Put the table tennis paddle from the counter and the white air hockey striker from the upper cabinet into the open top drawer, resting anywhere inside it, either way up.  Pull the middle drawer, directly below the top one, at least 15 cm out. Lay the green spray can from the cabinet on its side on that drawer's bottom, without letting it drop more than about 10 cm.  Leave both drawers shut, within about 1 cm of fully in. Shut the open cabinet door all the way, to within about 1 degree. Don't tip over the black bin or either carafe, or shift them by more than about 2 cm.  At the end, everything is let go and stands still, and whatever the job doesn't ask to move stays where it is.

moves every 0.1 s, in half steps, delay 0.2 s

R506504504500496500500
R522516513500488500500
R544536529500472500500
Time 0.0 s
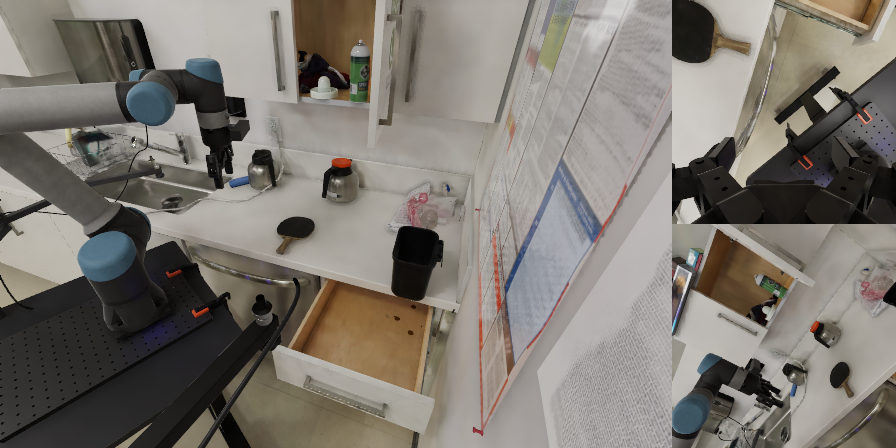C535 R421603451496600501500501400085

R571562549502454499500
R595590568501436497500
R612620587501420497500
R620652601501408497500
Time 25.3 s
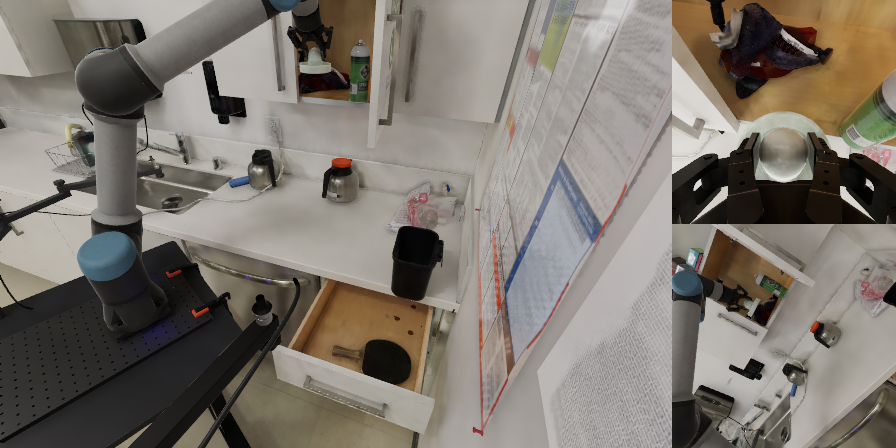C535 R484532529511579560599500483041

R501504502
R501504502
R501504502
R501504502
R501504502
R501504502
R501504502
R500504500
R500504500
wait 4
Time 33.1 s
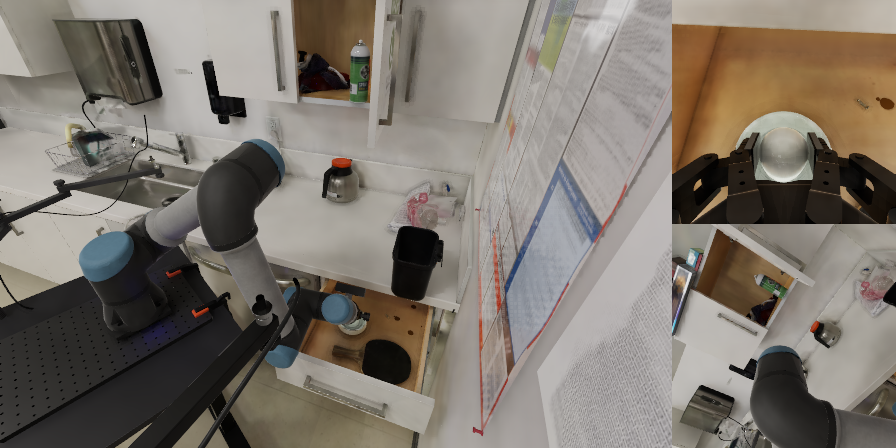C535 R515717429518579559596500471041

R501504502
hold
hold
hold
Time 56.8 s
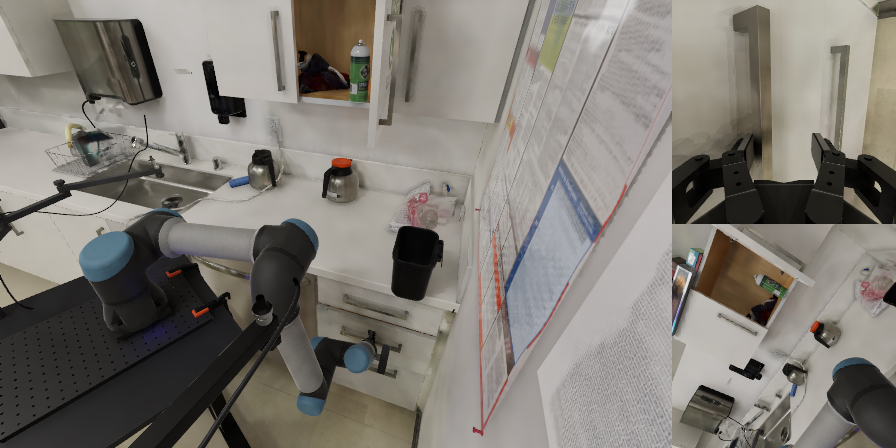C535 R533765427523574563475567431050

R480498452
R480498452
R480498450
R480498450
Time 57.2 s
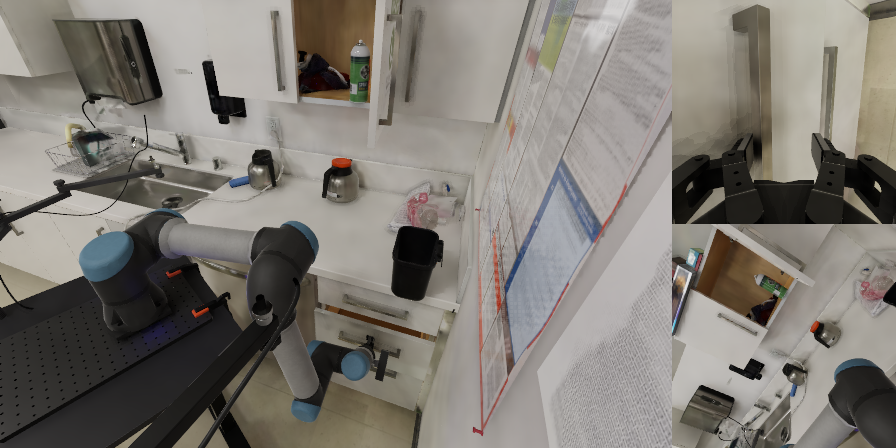C535 R531765422523574563475567431050

R480498450
R480498450
R481498454
R481498454
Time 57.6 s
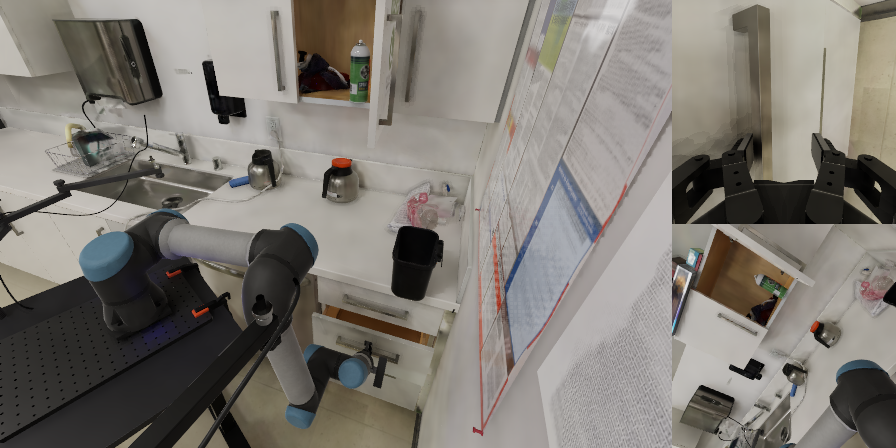C535 R529765416523574563475567431050

R481498454
R480498452
R480498450
R480498450
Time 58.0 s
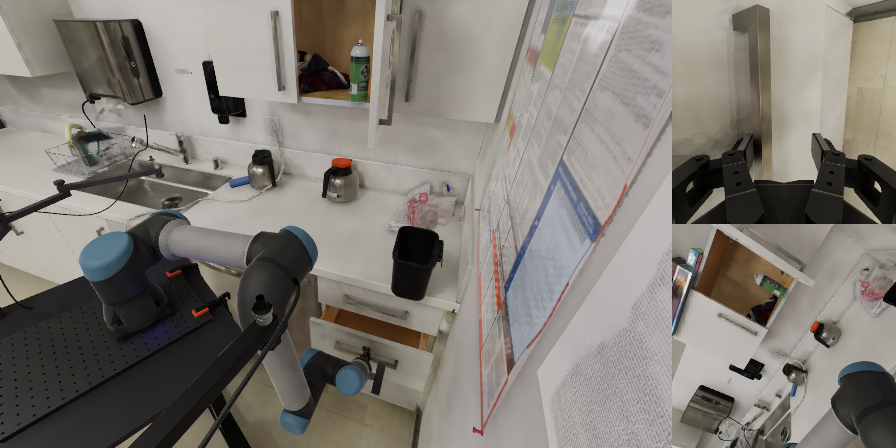C535 R527765411523574563475567431050

R480498450
R480498450
R480498452
R480498452
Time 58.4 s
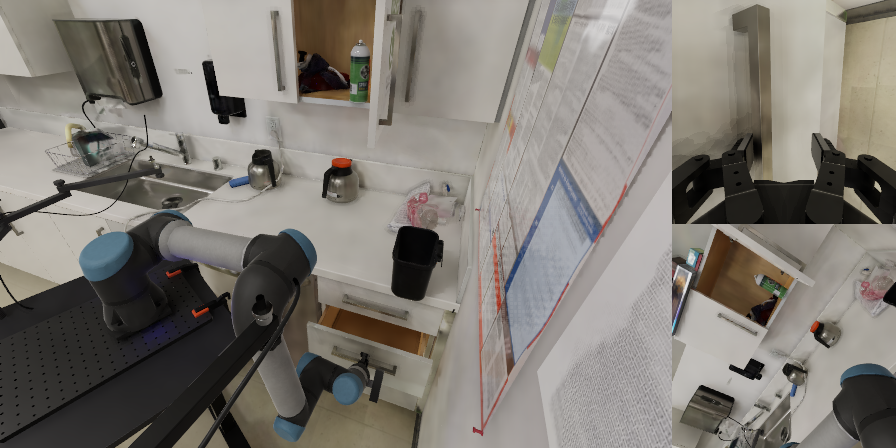C535 R525765406523574563475567431050

R480498452
R480498452
R480498450
R480498450
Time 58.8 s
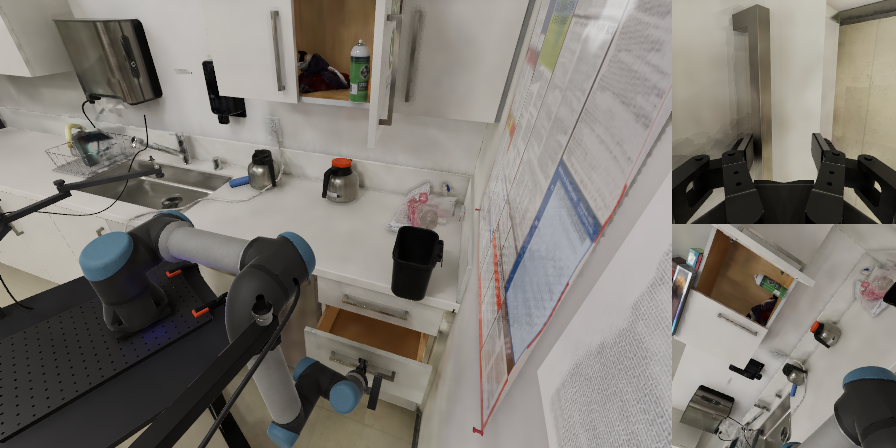C535 R523765400523574563475568431050

R480498450
R480498450
R480498452
R480498452
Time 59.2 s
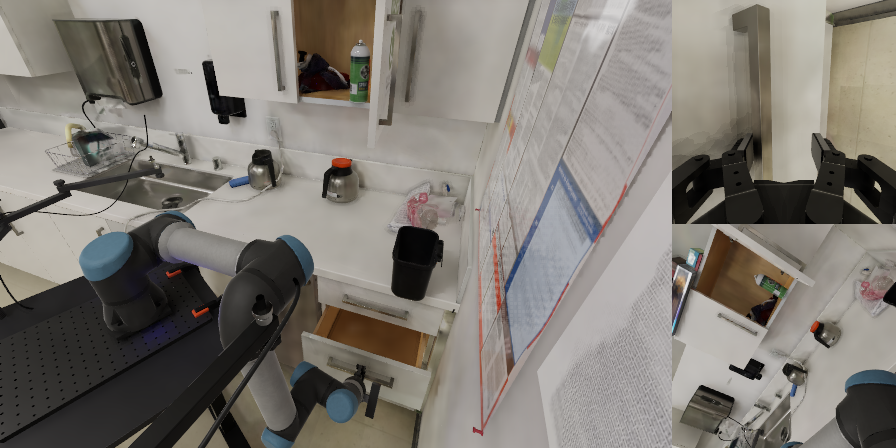C535 R521765395523574563475568431050

R480498452
R480498452
R480498450
R480498450
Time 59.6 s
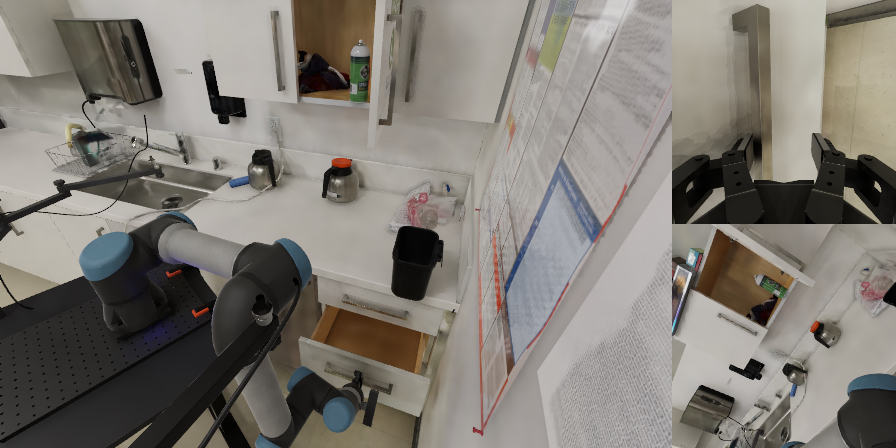C535 R519765389523574563475568431050

R480498450
R480498450
R480498452
R481498454
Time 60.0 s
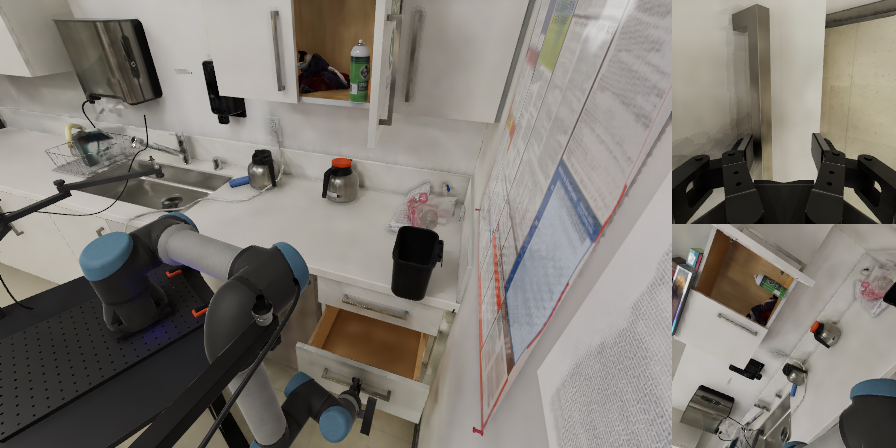C535 R517765384523574563475568431050

R482496457
R484496461
R485496465
R486496467
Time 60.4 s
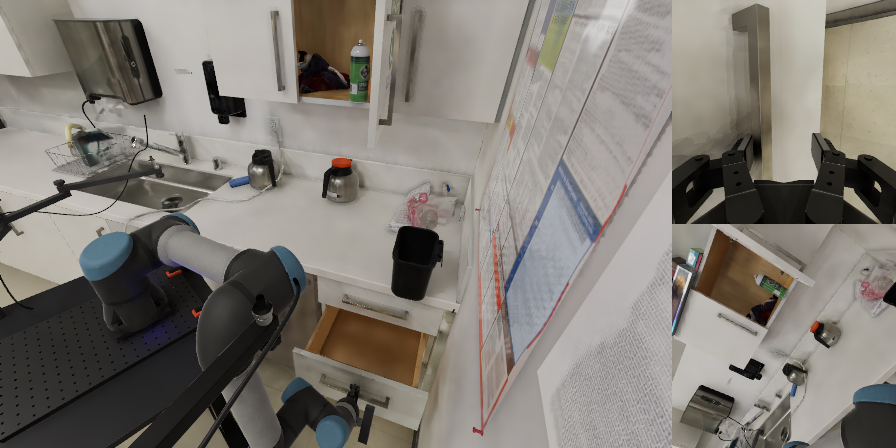C535 R515765379523574563475567431050

R487496471
R488496472
R489496476
R490496478
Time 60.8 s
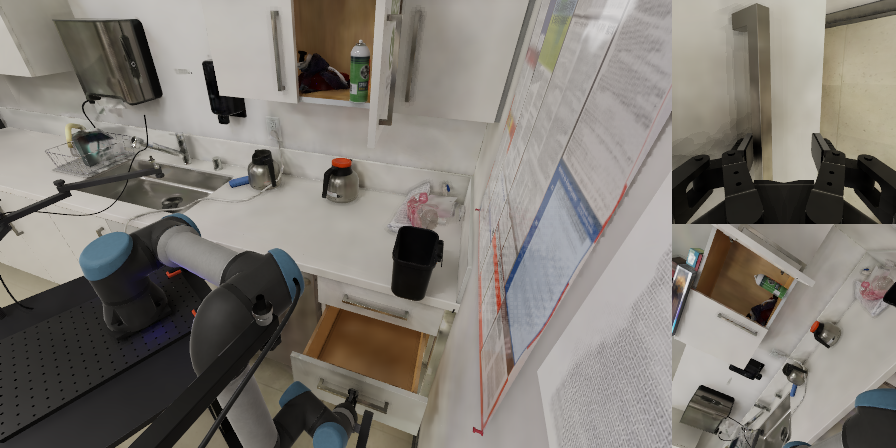C535 R514765375523574563475567431050

R491496480
R491496482
R491496482
R492496484
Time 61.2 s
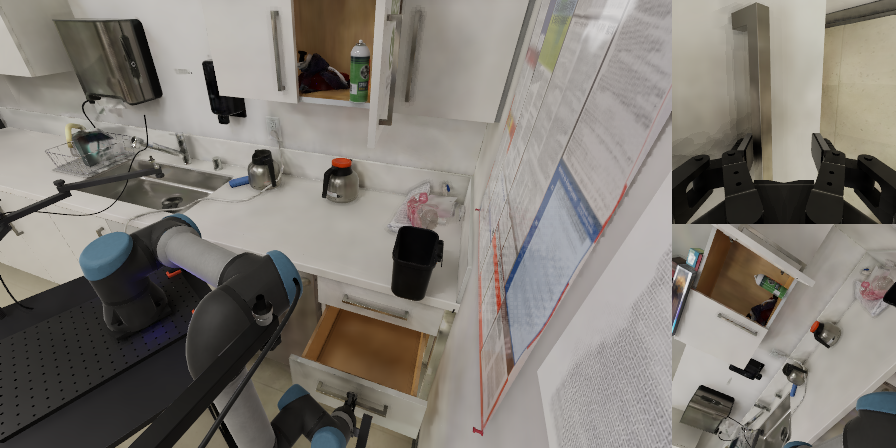C535 R513765373523574563475567431050

R493496486
R493496488
R495496487
R495496487
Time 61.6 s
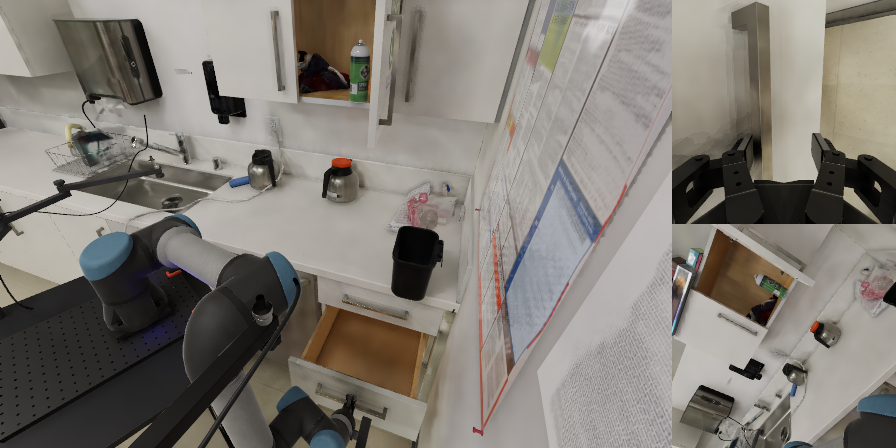C535 R512765371523574563475567431050

R495496487
R495496487
R495496487
R496496489
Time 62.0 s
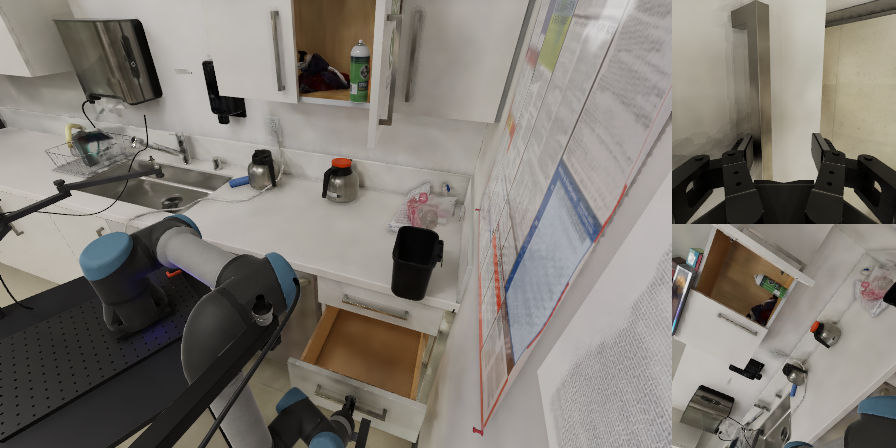C535 R512765370523574563474567431050

R498496488
R498496488
R497496486
R498496488
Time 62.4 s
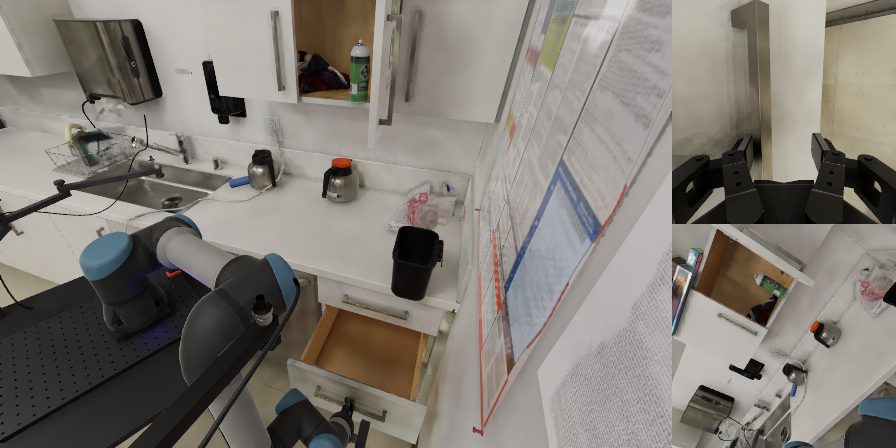C535 R511765369523574563474567431050

R498496488
R498496490
R499496492
R500496494
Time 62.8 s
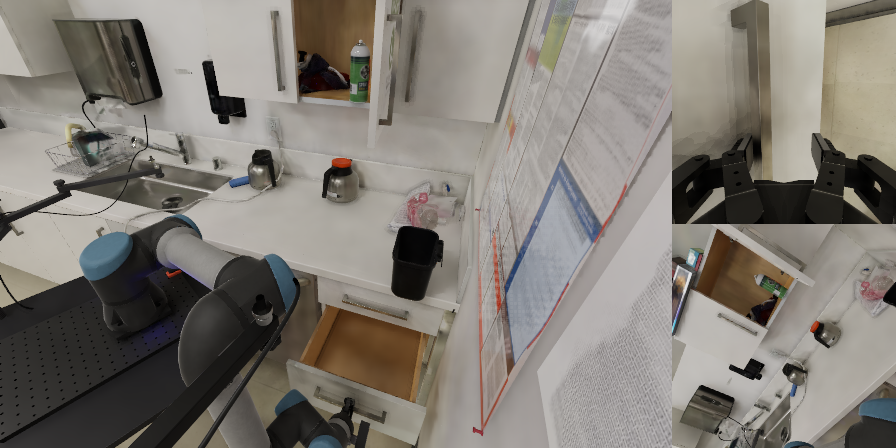C535 R511765369523574564474568431050

R500496494
R500496494
R500496494
R500496494
R497468486497498499500
R493440479
R490392478500490489500
R486354479502484482500
R484324485503478473500
R486356490503482478500
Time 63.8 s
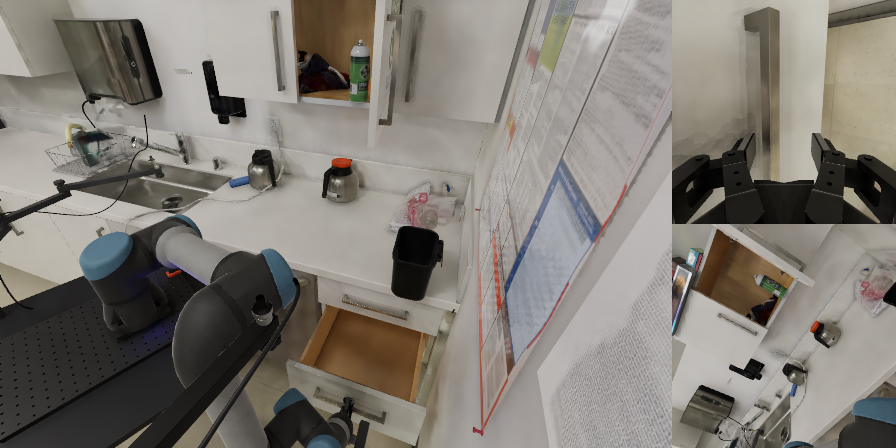C535 R510759367523574563476567430050

R485346495504480475500
R484340508502482471535
R480326522501480468535
R484358521501486472535
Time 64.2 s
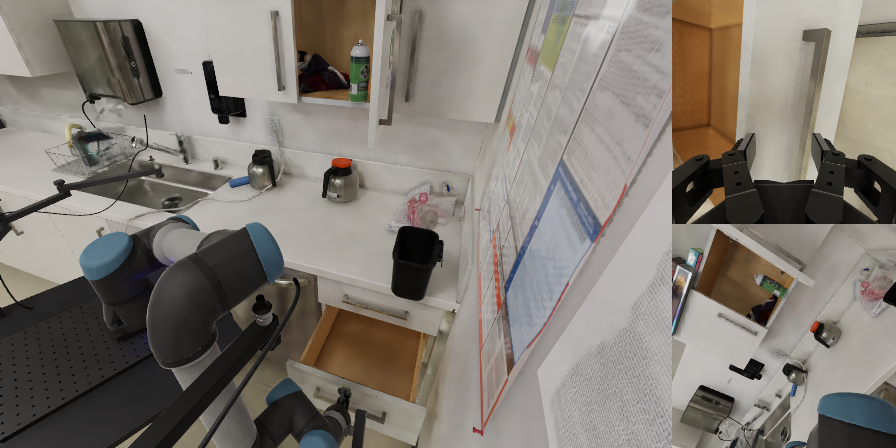C535 R508741366524571566489570429050

R482354538499486468535
R480350552499488467521
R477340572496490461505
R481372560497492467500
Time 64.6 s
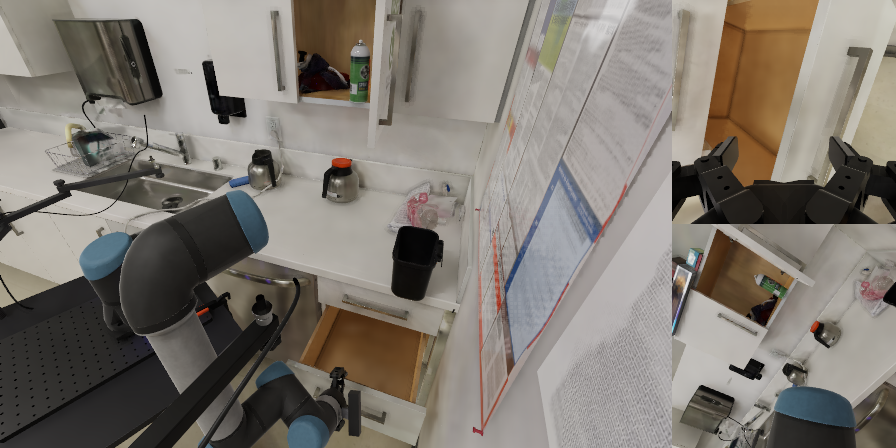C535 R507723368528567568502571429082

R480368573494494466500
R479364582493494464500
R477352595494494460500
R481380577495494468500
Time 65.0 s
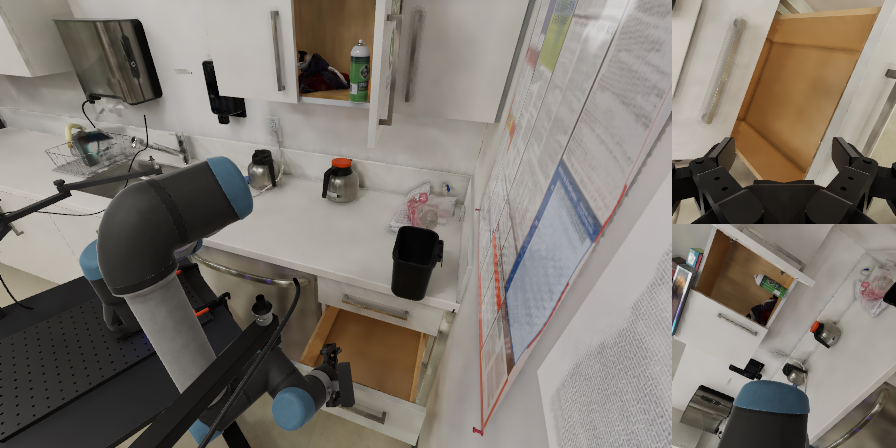C535 R504707376535564568515568428085

R479374584494494466500
R477368589493494464500
R477356602495494462500
R481384583495496468500
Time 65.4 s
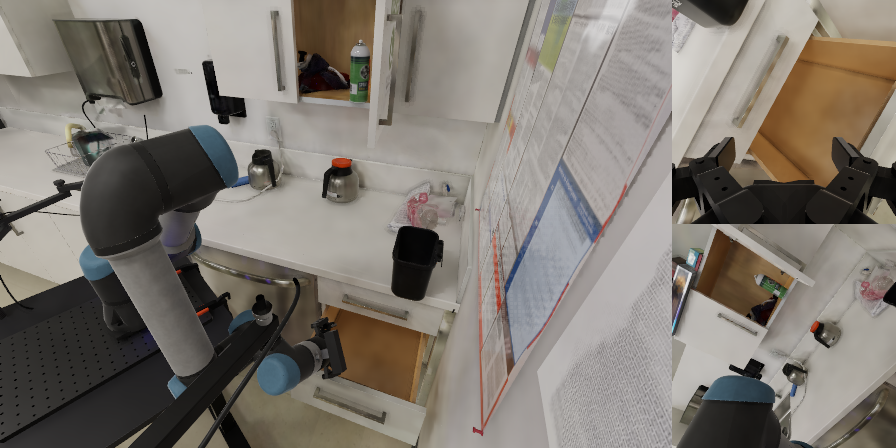C535 R502692386542560568526563427085

R481376590497496467500
R483372595496496465500
R483358606495494463500
R486386586496496472500
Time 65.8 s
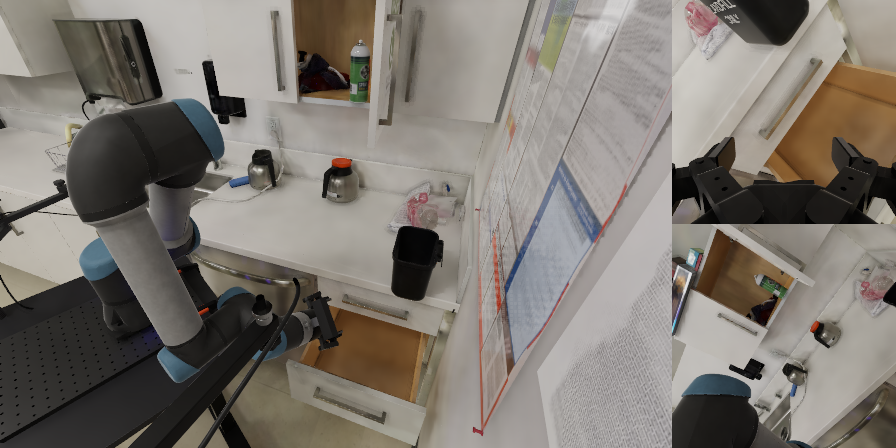C535 R500677397549555567536557426085

R486380592496496472500
R487374600497494469500
R490362612497494467500
R491388593499496473500
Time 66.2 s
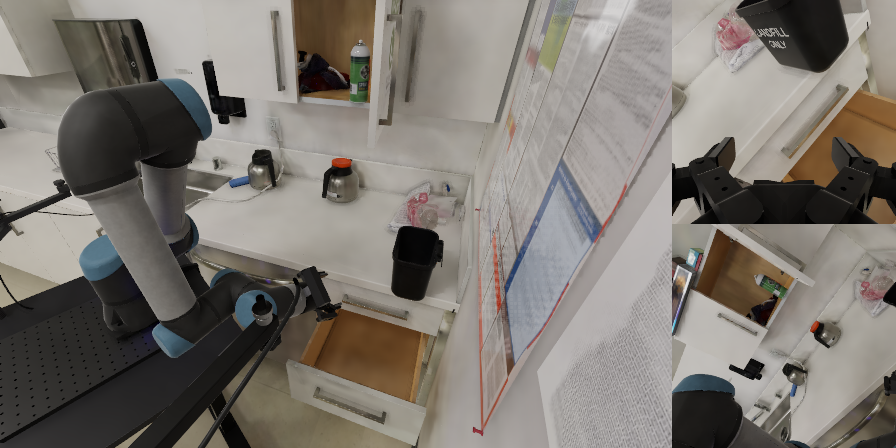C535 R498662408555550567544551426085

R491382599499494473500
R493378605499494473500
R495366617500494470500
R496392595500496477500
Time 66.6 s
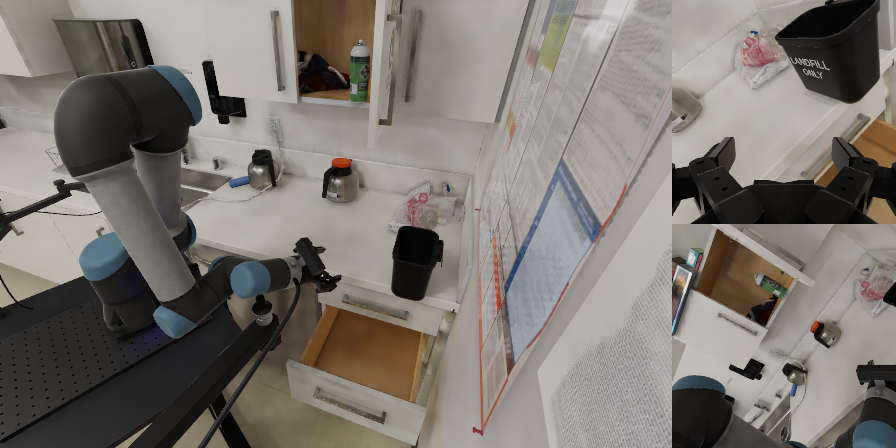C535 R498648419559544568552544426085

R496386601500494477500
R498380607500494477500
R501368621499494475500
R501392597501494478500
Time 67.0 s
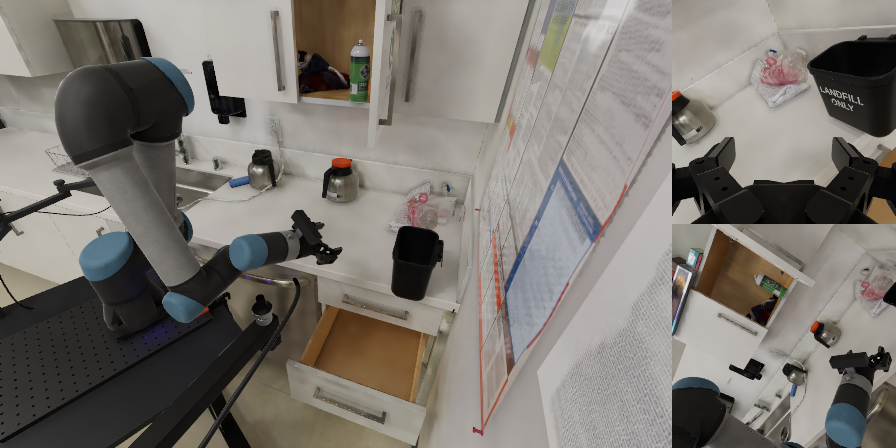C535 R498634432562538569557538427085

R503386603501494478500
R505382609501494478500
R507370621502494476500
R506396598501496480500
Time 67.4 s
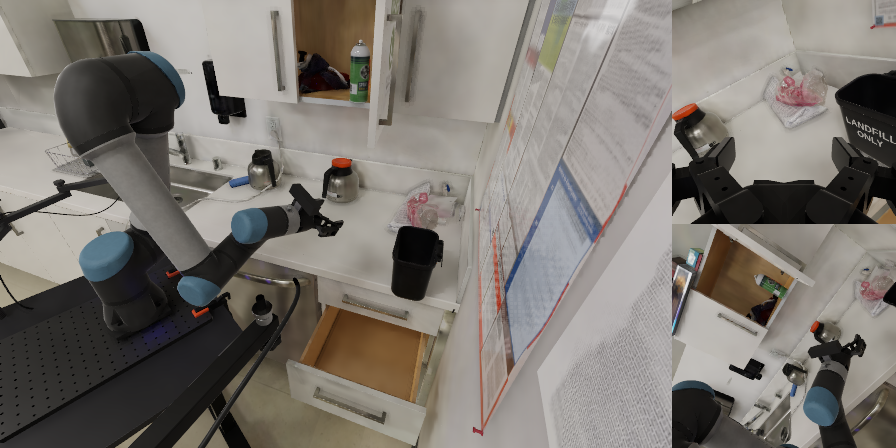C535 R498621444564532570562533429085

R508388604501496480500
R508384610501494478500
R510372622500494477500
R506394600501494480500
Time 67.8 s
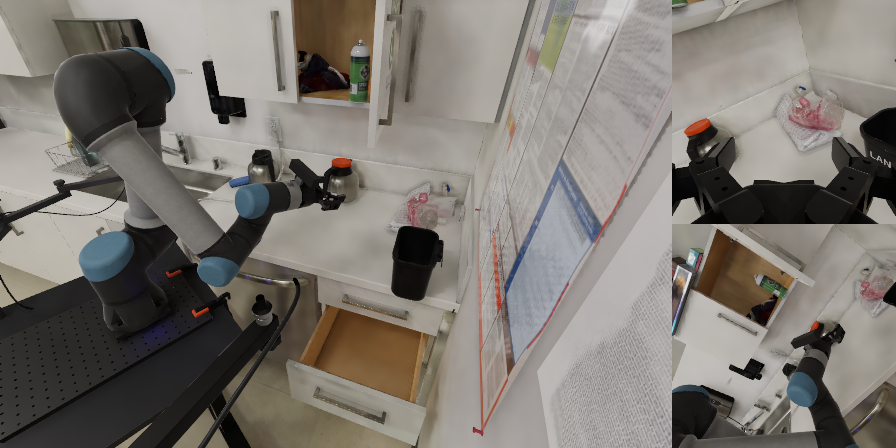C535 R500608457565527572566528430085

R506388606501494480500
R506382611501494480500
R508370623503494478500
R506394598501496480500
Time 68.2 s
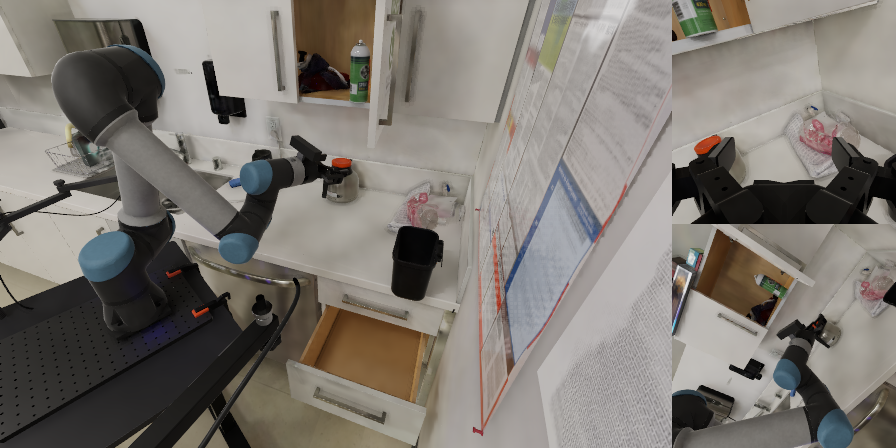C535 R501595470565521573570522432085

R506388604501496480500
R507382608501494478500
R507370621500494477500
R506396598502494482500
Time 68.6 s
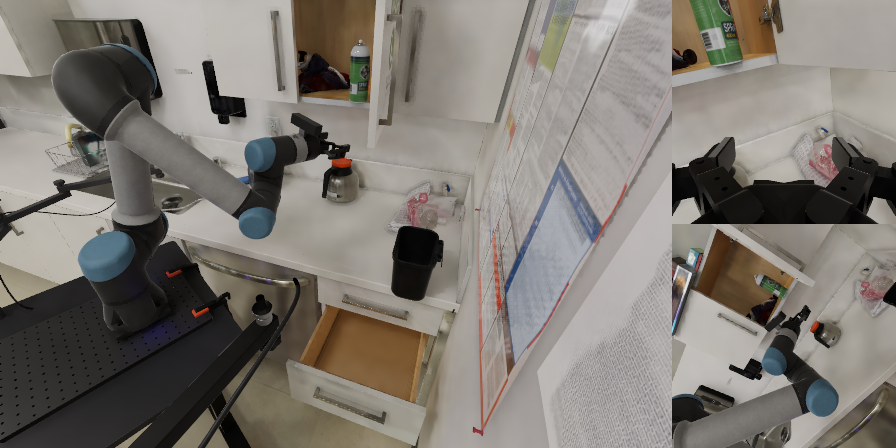C535 R502582483565515575573517434085

R508392604501494480500
R508388610501494480500
R510376622501494478500
R512366632502494476500
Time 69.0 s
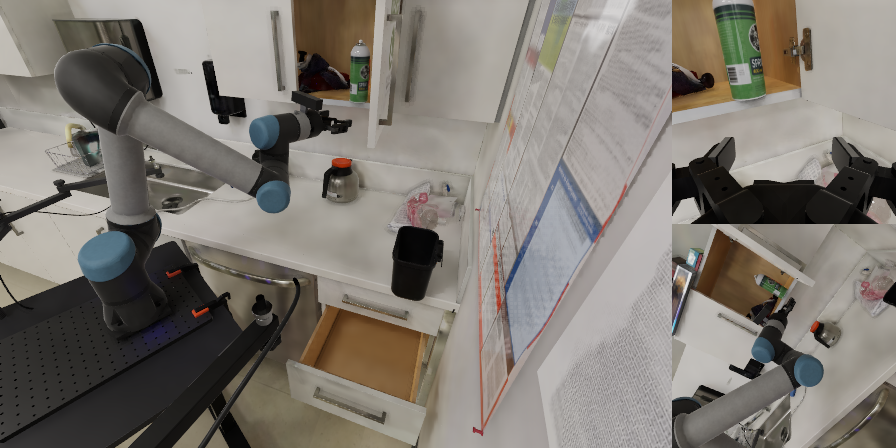C535 R503568496564509576576510435085

R508394604502496482500
R506392606501494480500
R504422575500496487500
R502446552499496492500
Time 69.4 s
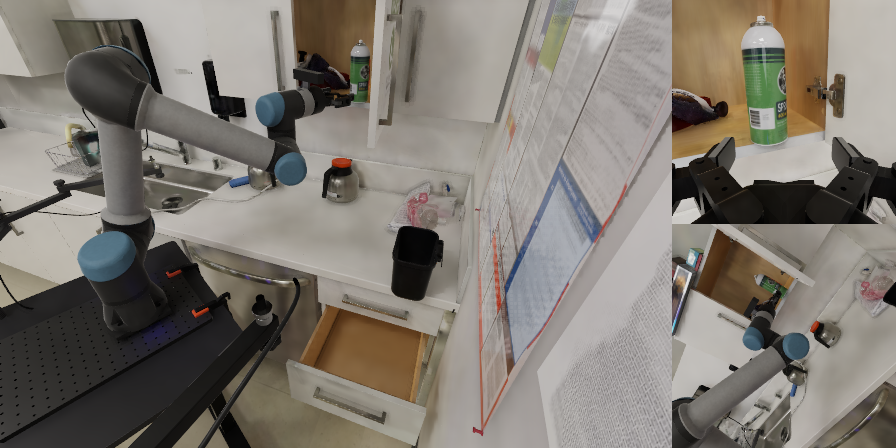C535 R505553510563503578578504437085

R501468532
R500484517
R501492508
R499496504
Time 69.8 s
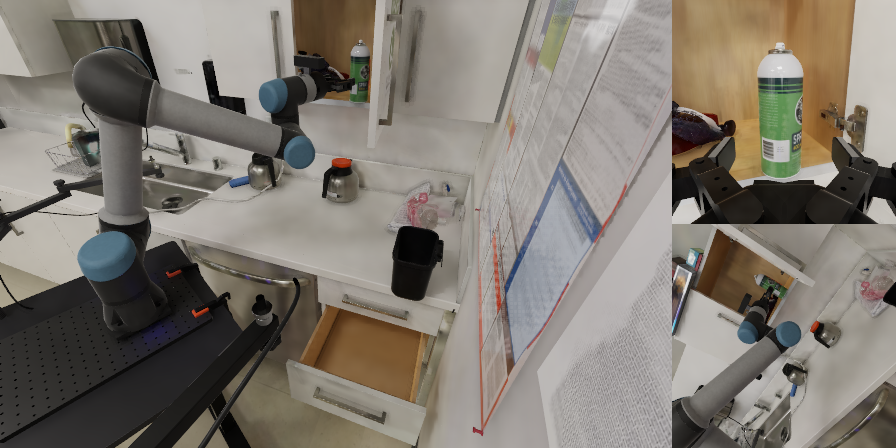C535 R505546518562500579579501438085

hold
hold
hold
hold
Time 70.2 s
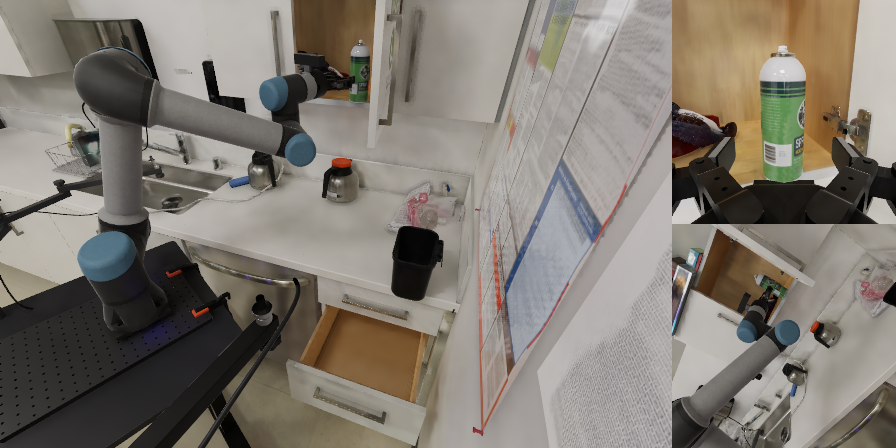C535 R505545519561501579579500439085

R507502508
R514504516
R520504527
R525504534
R526506537
R526506537
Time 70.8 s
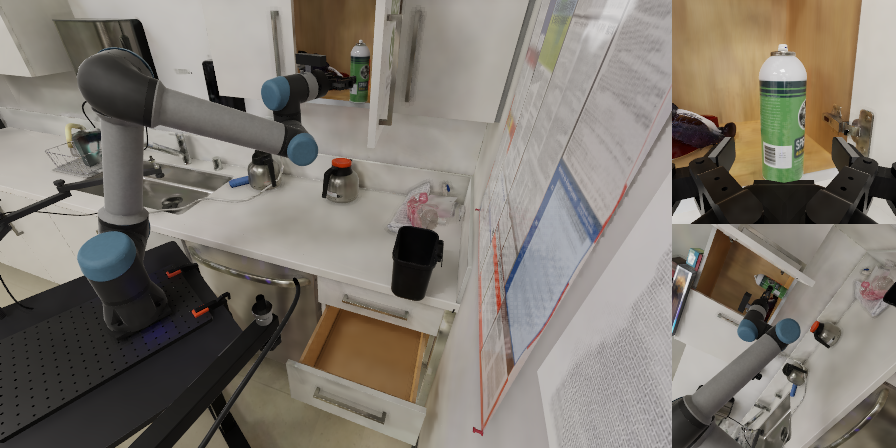C535 R507545520561501579579500439085

R529504539
R529504539
R531502540
R531502540
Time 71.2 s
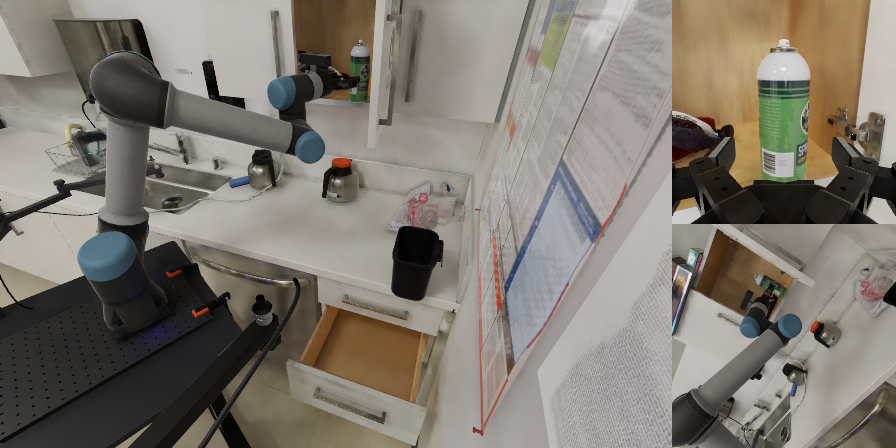C535 R510546525561501579579500439085

R531502540
R531502538
R531502538
R531502538
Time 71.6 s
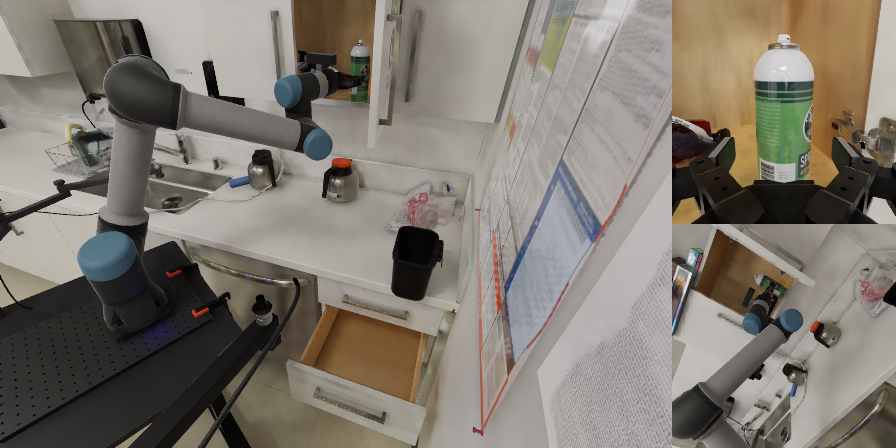C535 R514546529561501579579500439085

R531502538
R531502540
R531502540
R529502539
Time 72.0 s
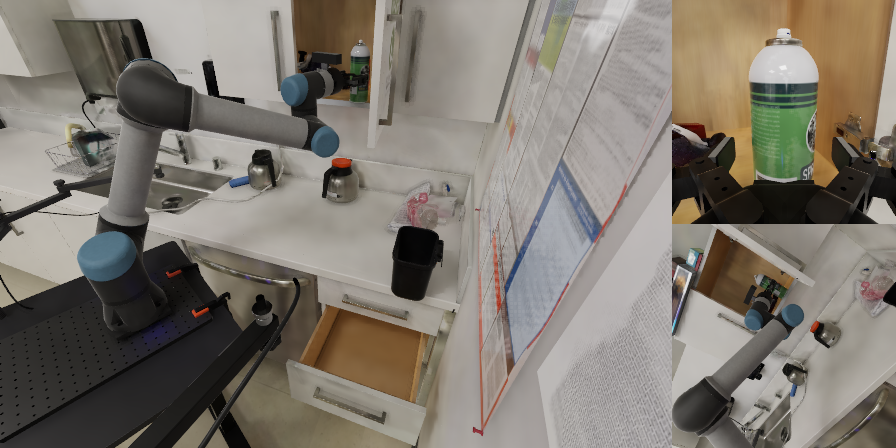C535 R517546534561501579579500439085

R523502528
R516502520
R509502512500500500460
R504502505500500500460
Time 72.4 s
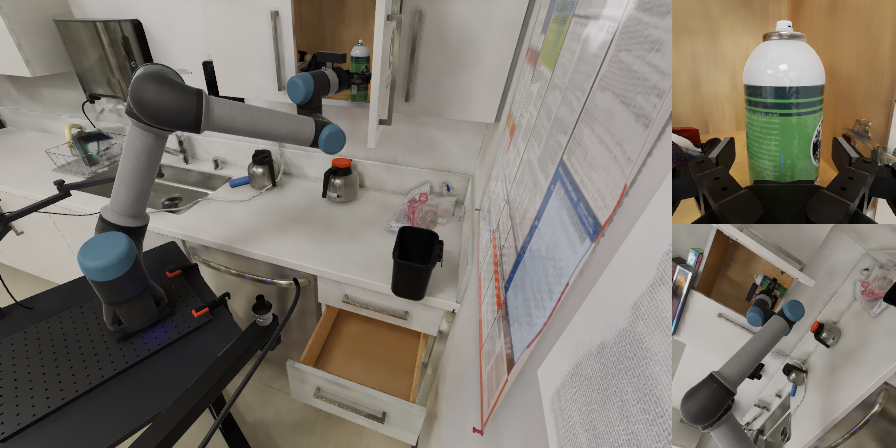C535 R520546538561501579579500439085

R503502503500500500460
hold
R501502502500500500460
R500500500500500500460
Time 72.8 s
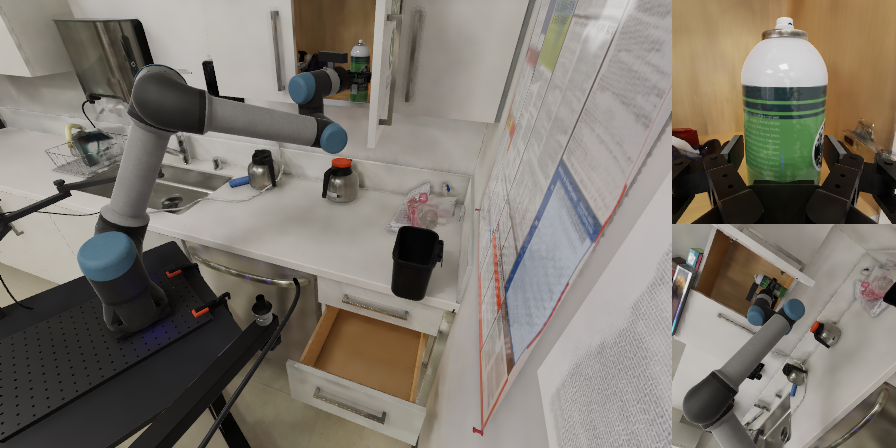C535 R521546539561501579579500439065

R500500500500500500460
R500500500500500500460
hold
hold
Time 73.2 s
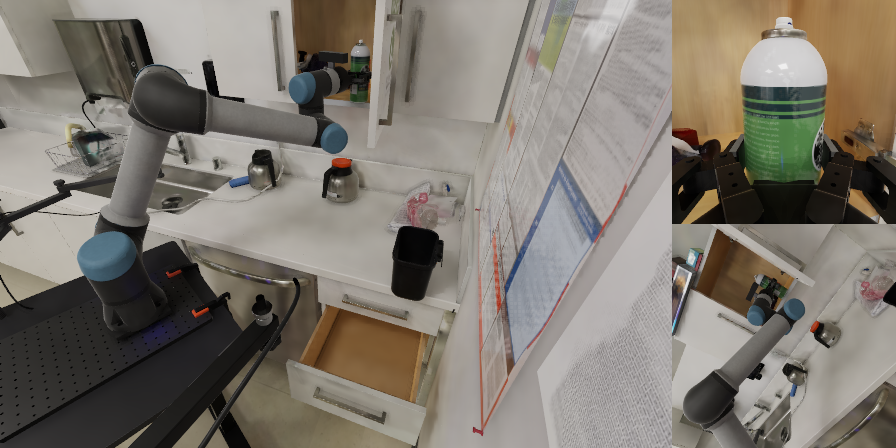C535 R521546539561500579579500439060

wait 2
R492480490
R485458482
R469432467
R453410453
R440396441
R429390432
R422386426
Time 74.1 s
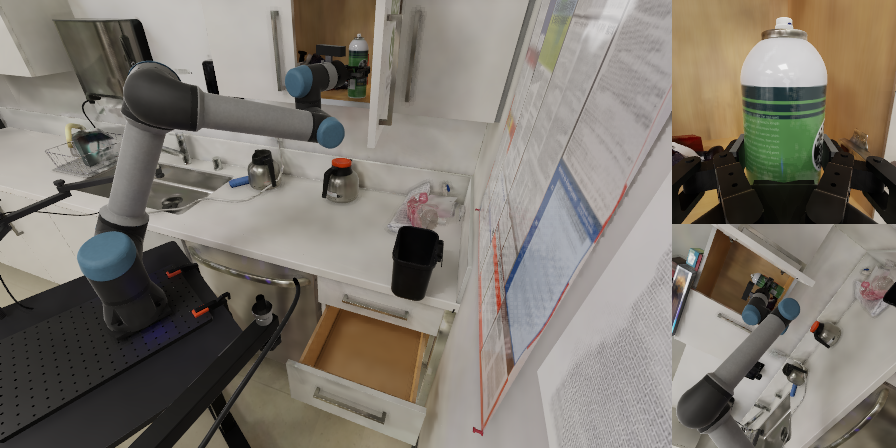C535 R519540537561501579579500439060

R417384424
R415384422
R415384422
R434410441
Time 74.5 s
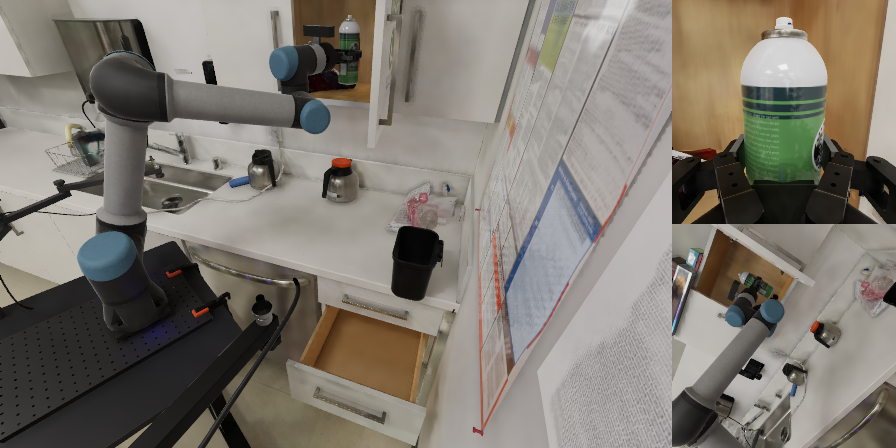C535 R511528529561501579579500439060

R453436458
R470460475
R482476485
R488486491
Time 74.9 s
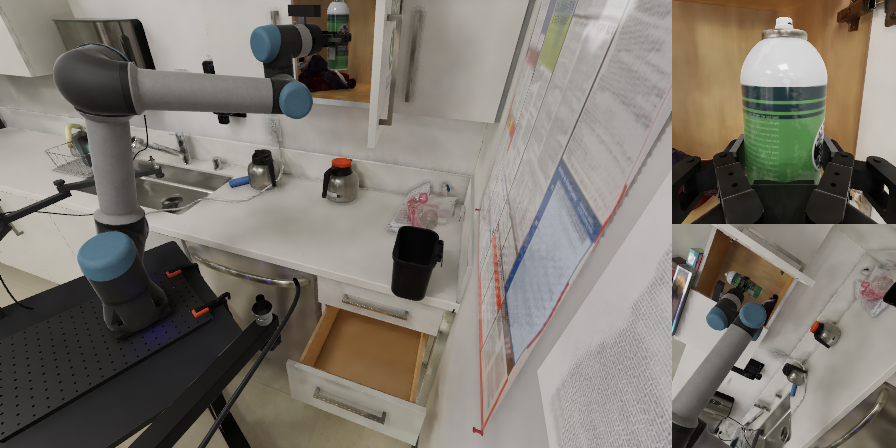C535 R503517522561501579579500439060

R494490494
R497494497
hold
hold
